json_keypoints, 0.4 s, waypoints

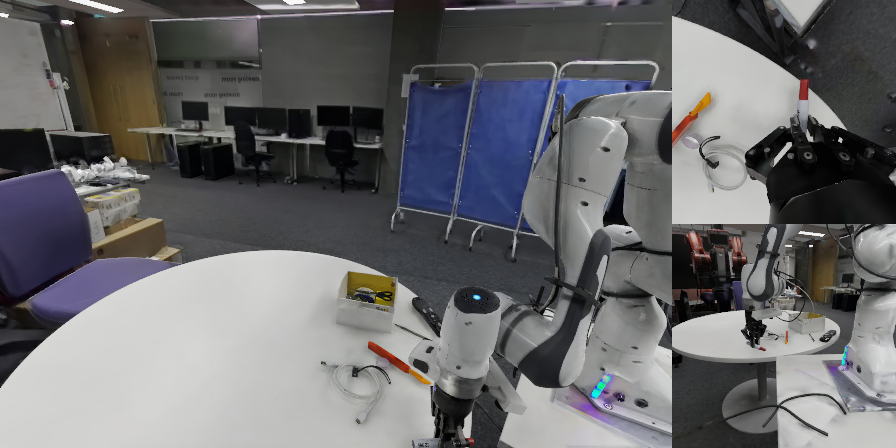R 245 391 42, 1 1 -100, -70 72 0, 18. Camera 147 882 681, 58 -73 -37, -77 -63 4
{"arm": {"points": [244.3, 389.6, 162.4, 258.5, 377.0, 42.4, 231.9, 404.5, 42.4]}}

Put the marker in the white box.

{"arm": {"points": [241.1, 380.1, 204.2, 248.5, 372.7, 84.2, 234.4, 386.9, 84.1]}}
